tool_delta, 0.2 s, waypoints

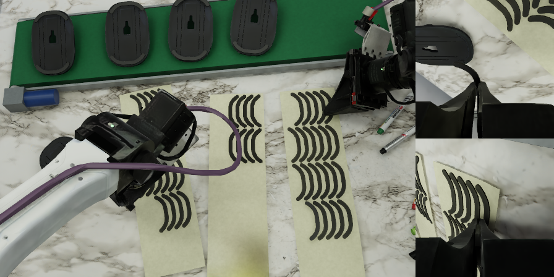R 150 837 403, -66 72 21, 75 66 10, 0. L -224 762 237, -26 93 25, 65 36 -67, 5. Camera 852, -9 92 38, 100 9 0

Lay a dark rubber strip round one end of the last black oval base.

R493508504495497502500 L483484526494498512495
